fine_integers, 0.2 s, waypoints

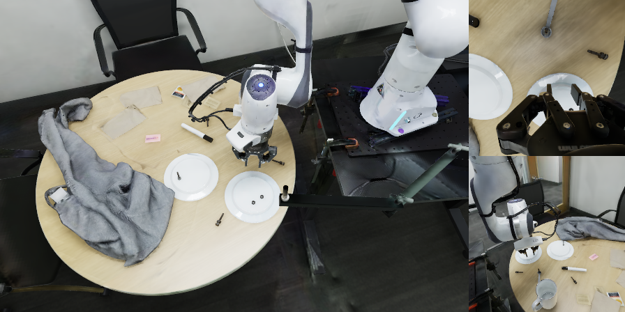R 403 34 75, 1 1 -100, -96 29 0, 40. Camera 546 524 925, -9 -53 -85, -99 16 0
40345,3351,7505,-18631,25189,34,4036

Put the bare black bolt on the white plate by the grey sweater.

40036,-1421,8264,-18722,25266,-16,3980
